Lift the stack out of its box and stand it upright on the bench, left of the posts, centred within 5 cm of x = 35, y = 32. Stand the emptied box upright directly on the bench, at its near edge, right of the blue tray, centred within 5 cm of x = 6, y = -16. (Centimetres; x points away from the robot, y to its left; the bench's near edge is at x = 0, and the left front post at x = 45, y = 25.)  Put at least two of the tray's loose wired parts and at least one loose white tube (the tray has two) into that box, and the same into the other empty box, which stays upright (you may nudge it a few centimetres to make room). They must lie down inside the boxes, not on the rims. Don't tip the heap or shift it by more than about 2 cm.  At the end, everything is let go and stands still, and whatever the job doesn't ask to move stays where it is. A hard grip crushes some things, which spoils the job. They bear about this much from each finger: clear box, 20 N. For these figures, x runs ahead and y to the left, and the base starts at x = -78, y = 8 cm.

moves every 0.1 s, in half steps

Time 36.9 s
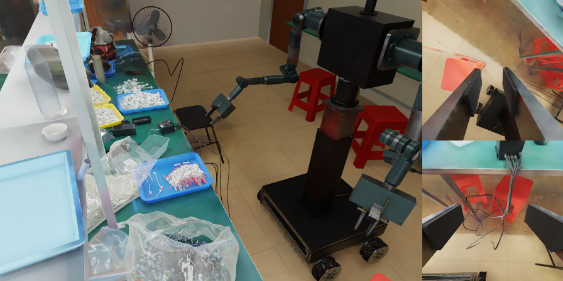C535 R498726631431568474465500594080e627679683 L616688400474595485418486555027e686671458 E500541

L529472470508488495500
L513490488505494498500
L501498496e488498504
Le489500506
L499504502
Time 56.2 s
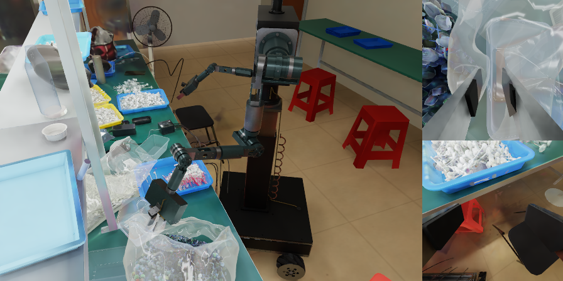C535 R449726715427568512516500599080e586679696 L445719432457587478431483570025e544678496 E500541

L509442505
L504448501e494500487
L498458500e494500485
L498476498
L500494498
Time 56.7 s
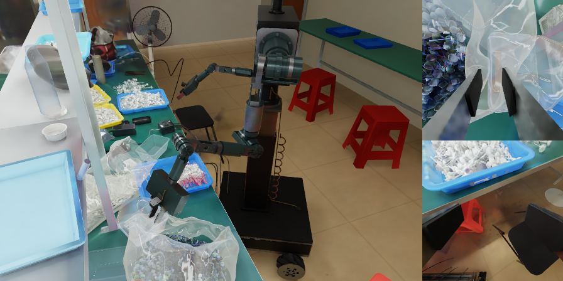C535 R449726715427568512516500599080e586679696 L447709432457588478431484570025e543678494 E500541

hold
hold
L497502496500500498500e496500499
L489504483497504496500e482496489
L478508465495510493500e466492475
L472510446494516489500e450488461
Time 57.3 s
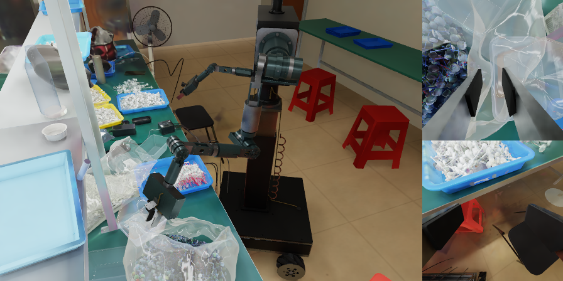C535 R449726715427568512516500599080e586679696 L444711427460589478434489575025e537676490 E500541

L465508428494520487500e436480451
L461506417494520487500e427472444
L462502409496520488500e422462439
L465496402500522488500e417452434
L469488402502524490500e418442427
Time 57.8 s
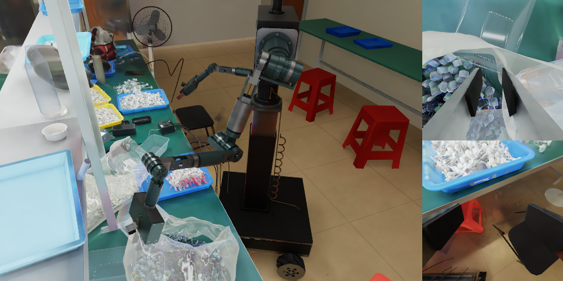C535 R448726715427568512516500599080e586679696 L435713405467593484451498587025e518667475 E500541

L470482409505524493500e424436429
L476478419510522497500e431430430
L479472430512522502500e439426432
L481470444513522504500e450426439
L484470458513520506500e461430443
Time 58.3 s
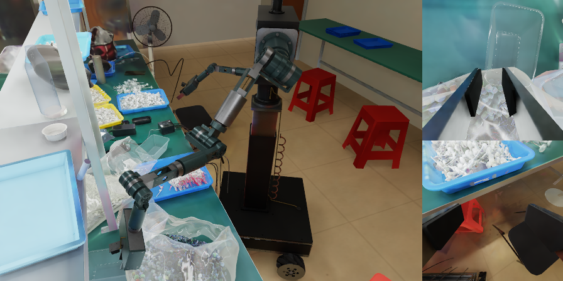C535 R448726715427568512516500599080e586679696 L430708387467594500472490595025e503649458 E500541

L485472470513518508500e470436452
L487476480512514510500e480448461
L490480487509510509500e488462472
L495486495505506505500e493478483
L498494498e497492494
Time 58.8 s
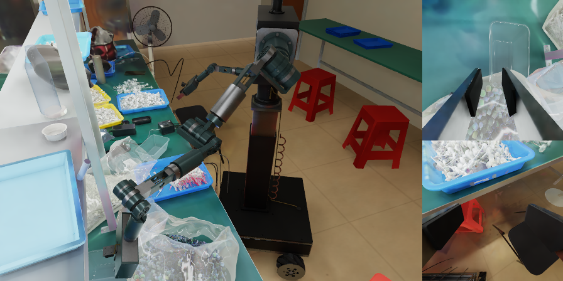C535 R448726715427568512516500599080e586679696 L428703383461592511482481597025e499639450 E500541

hold
hold
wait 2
L496510501
L496520501
L496524503
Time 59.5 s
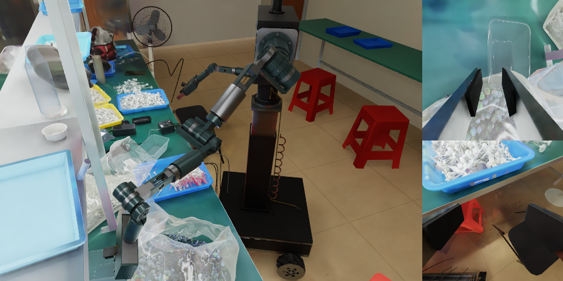C535 R448726715427568512516500599080e586679696 L427705384461591511483481597025e498639449 E500541

L497524505
L497524505500502498500
L494524503
L494524503
L496524503500502500500
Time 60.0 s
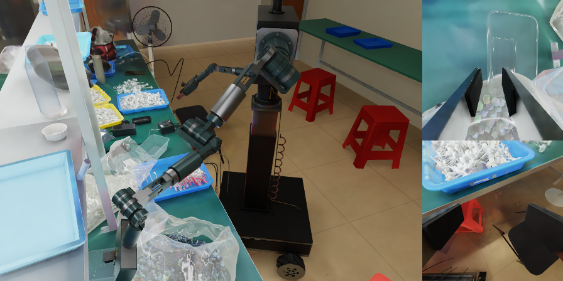C535 R448726715427568512516500599080e586679696 L426712385462592512483481597025e499638449 E500541

L496524503
L497524505
L497524505
L496524503500502500500
L494522503
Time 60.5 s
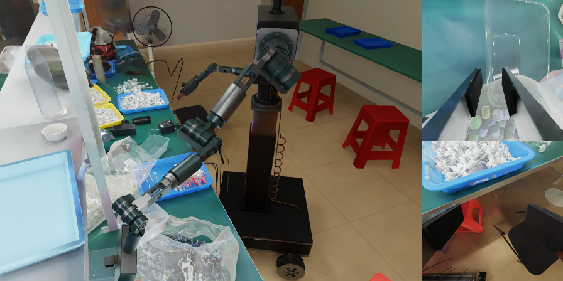C535 R448726715427568512516500599080e586679696 L425718385462592512485481597025e499637447 E500541

L494522503
L492522503
L492522503
L492522501
L492522501
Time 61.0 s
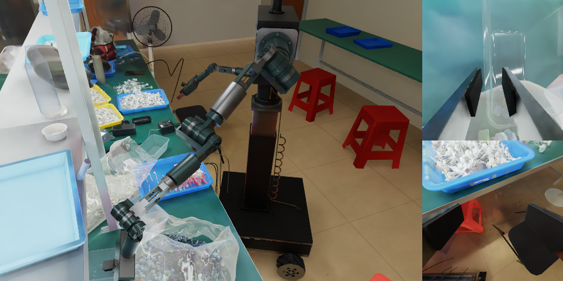C535 R448726715427568512516500599080e586679696 L422725386462592512485481597025e498633444 E500541

L494512503502500500482
L498502502502500500482
L500498498500500500495
hold
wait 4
L500478500
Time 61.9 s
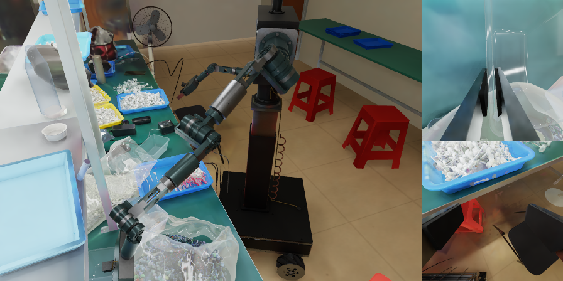C535 R448726715427568512516500599080e586679696 L422724386462592512485481597008e498630443 E500541

L500458500
L498440500
L500428502
L506424513498504500500
L512428526500510500500
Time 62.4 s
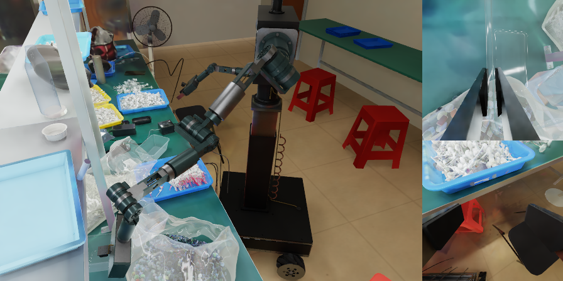C535 R448726715427568512516500599080e586679696 L423706388462592513487481597008e496637451 E500541

L526436551500520502500
L536440567500526502500
L540448577500528500500
L540446575498528500500
L540446577500528500500
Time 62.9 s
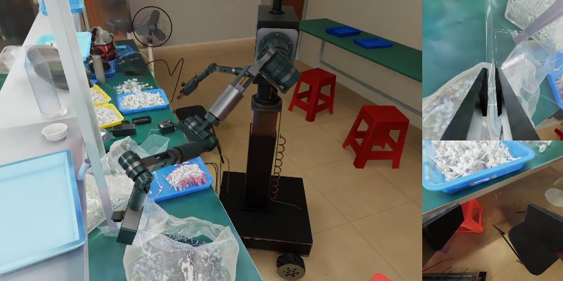C535 R448726715427568512516500599080e586679696 L433690406467592522512481597008e496646462 E500541

L540446575500526500500
L536448567500524502500
L534452564500524502500
L525466547500518500500
L517476534498512500500
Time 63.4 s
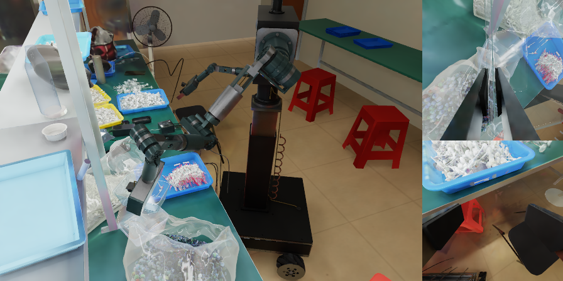C535 R448726715427568512516500599080e586679696 L442678422472592529531481593008e496649470 E500541

L509488517
L501498504
hold
hold
L497502507e500502502
L489508522497506496500e503506508
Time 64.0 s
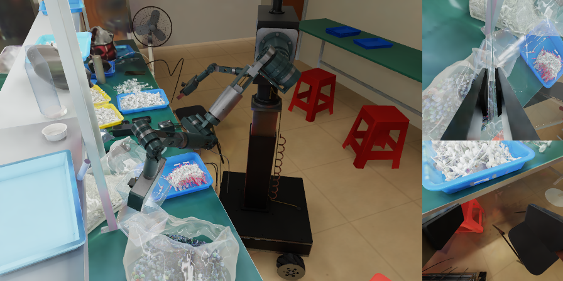C535 R448726715427568512516500599080e586679696 L442678425473592529534481592008e496650472 E500541

L478516544493514495500e507514517
L466526568491520493500e510522527
L459534593491526491500e515526532
L458542622489532492500e518530542
L458548650489536494500e522534549
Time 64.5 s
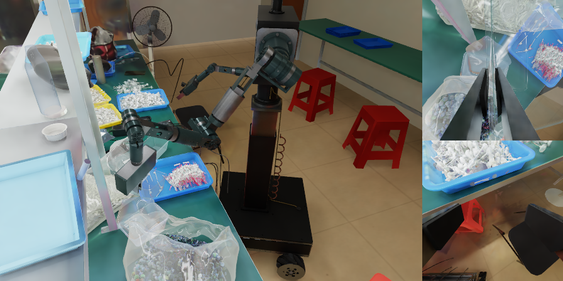C535 R448726715427568512516500599080e586679696 L432686449485596525553487584008e500656480 E500541

L466552677493540493500e524534553
L477554700495544495500e527532557
L492554718499546496500e532532562
L513550733504546497500e534530564
L532540738506544499500e536528565
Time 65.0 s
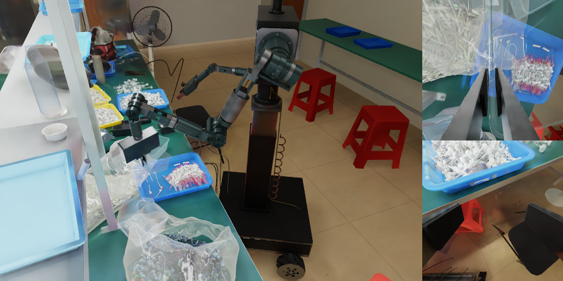C535 R448726715427568512516500599080e586679696 L430699504498596527581486557008e507665495 E500541

L551530733508542499500e536524565
L566520723512540498500e536518561
L573508703514536500500e535516555
L575498675512530500500e531512548
L568494639512524500500e526508541
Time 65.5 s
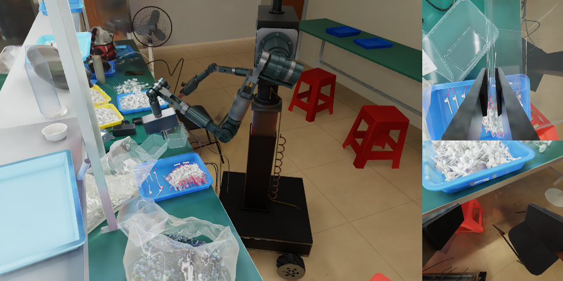C535 R448726715427568512516500599080e586679696 L447701557508593536595482526008e515669509 E500541

L554492601510518500500e521506529
L533494558506510499500e511502519
L513498522e503500508
L503500506
hold
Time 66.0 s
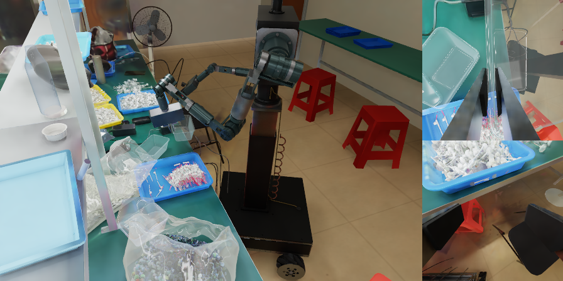C535 R448726715427568512516500599080e586679696 L452700567510592539596481519008e518669512 E500541

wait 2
L500510500
L500520500
L502524498e494506458
L500524498e488506447
L499528494
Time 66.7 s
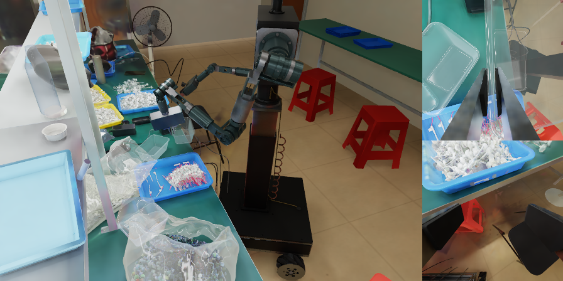C535 R448726715427568512516500599080e586679696 L452705568510591539596481520008e517670506 E500541

L502526498
L502524498e496502472
L500524500e493500465
L499526496
L502526498
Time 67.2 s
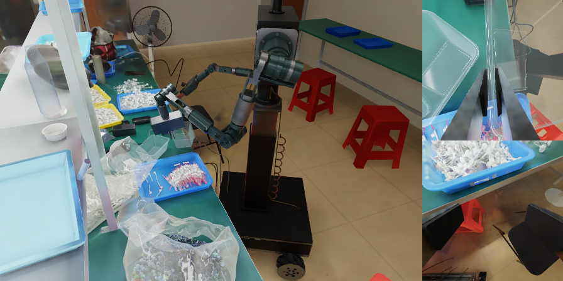C535 R448726715427568512516500599080e586679696 L452712568510591539596481520008e517671501 E500541

L502524500
L500524500e497500480
L500524498e494500477
L501526496
L502526498
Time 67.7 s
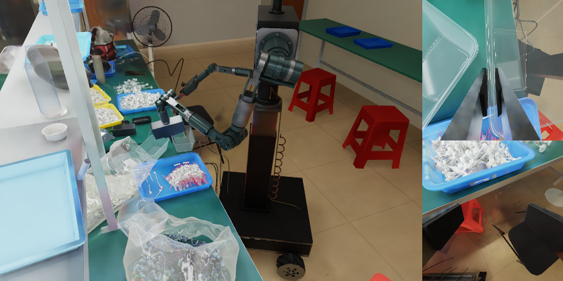C535 R448726715427568512516500599080e586679696 L452718568510591539596481520008e517671498 E500541

L502524500
L500524500
L500524500
L502524498e498500484
L502524500e498500484
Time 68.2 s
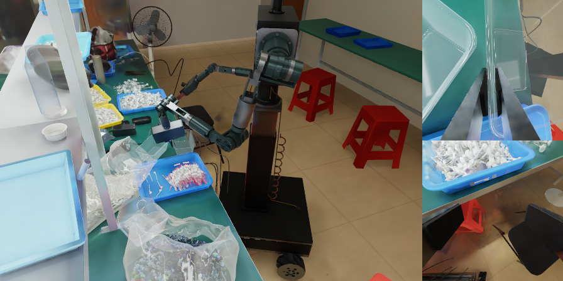C535 R448726715427568512516500599080e586679696 L452724568510591539596481519008e518672496 E500541

L500516498498500500509
L500504500498500500509
hold
hold
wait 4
L499482492
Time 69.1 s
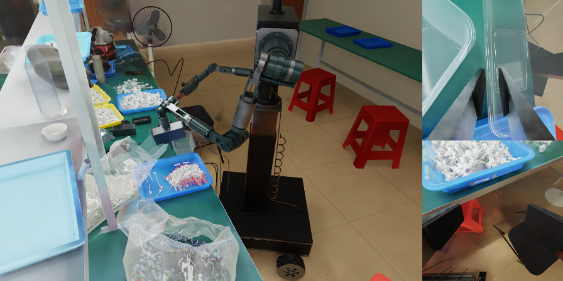C535 R448726715427568512516500599080e586679696 L453725567510592539596481519016e517671496 E500541

L496466484
L494450487
L495440491
L495448497
L498458500
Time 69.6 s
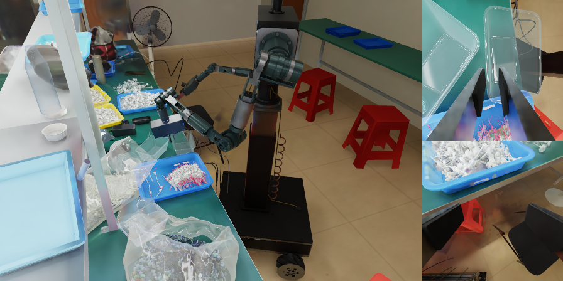C535 R448726715427568512516500599080e586679696 L452713565511592538596481520016e515670495 E500541

L500478500
L498494500
hold
hold
L478524459486496502500e487492478
L428568357455490509500e455472430
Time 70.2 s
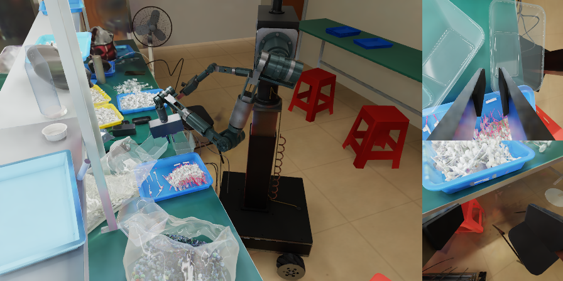C535 R448726715427568512516500599080e586679696 L449716557509595530596484523016e513669492 E500541

L390582268431484514500e434450395
L405552290443484513500e446452411
L457516401475492506500e476476459
L491502481
hold
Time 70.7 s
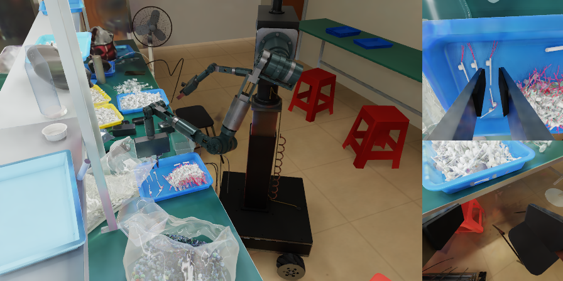C535 R448726715427568512516500599080e586679696 L434725525501600500594499534016e504662478 E500541

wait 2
L494508499500504500500
L488516500500508502500
L492520501
L498522500
L500522500
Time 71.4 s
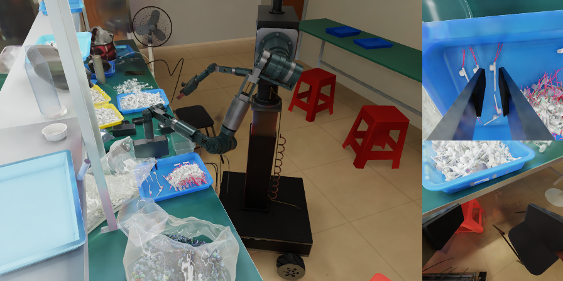C535 R448726715427568512516500599080e586679696 L432729526500600500595500531016e503661478 E500541

L502522500
L502524500
L500524500
L500522500
L502522500
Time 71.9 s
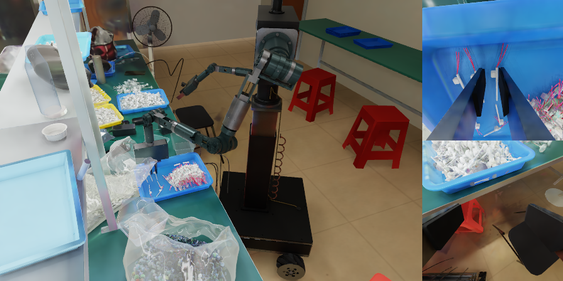C535 R448726715427568512516500599080e586679696 L432734526499600500595501531016e504662479 E500541

L502514500500500498489
L500504500500500498489
hold
hold
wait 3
L500480500
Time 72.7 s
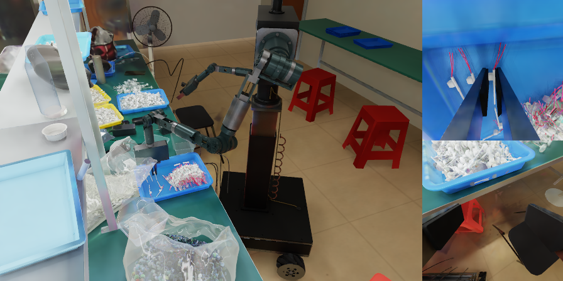C535 R448726715427568512516500599080e586679696 L432735526500600500595500531008e504662479 E500541

L500460500
L500438502
L498424500
L498436500
L498454500
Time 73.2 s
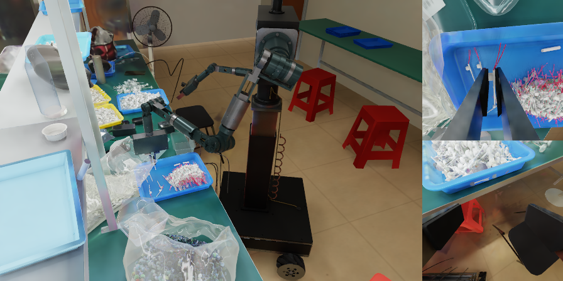C535 R448726715427568512516500599080e586679696 L433720526500600500595499530008e502660478 E500541

L498476500
L498492500
hold
hold
L504502516e499500506
L521504560e493500523
